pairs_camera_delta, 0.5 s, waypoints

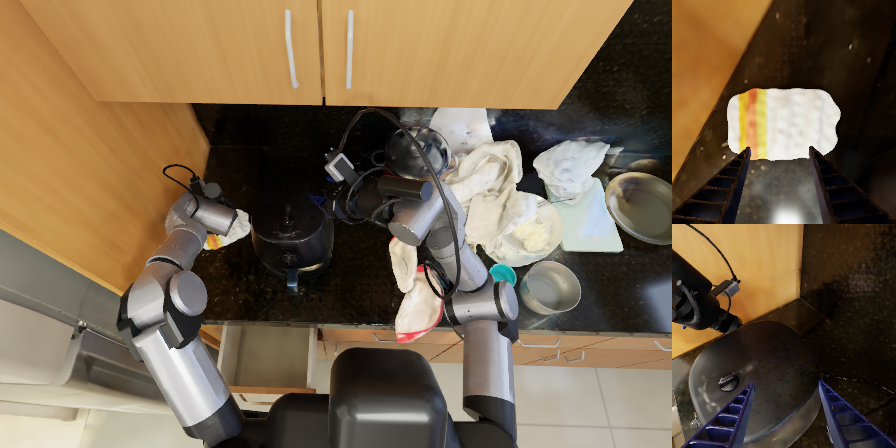R -34 -84 908, -70 -24 67, 59 -73 36, 60. L -344 -5 1144, -20 2 98, 89 -40 19, 55. Camera 1122, -1 -44 -90

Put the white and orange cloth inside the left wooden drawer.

R: rotation rx=+0.1 ry=+0.0 rz=+0.0 grip=+1 | L: position x=-7 y=+8 z=+54 rotation rx=+0.0 ry=+0.5 rz=+1.1 grip=-12
